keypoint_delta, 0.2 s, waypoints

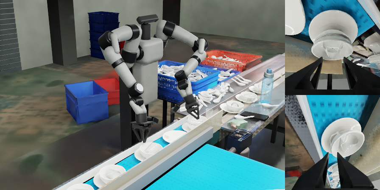R 0 757 1423, 5 95 -30, 73 -24 -64, 23. L 312 738 1684, 46 89 -7, 16 0 99, 59. Base. Camera 835, 0 34 94, 100 0 0

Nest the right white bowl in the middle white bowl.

R498519500496501505502499499 L499519500499500496502501505
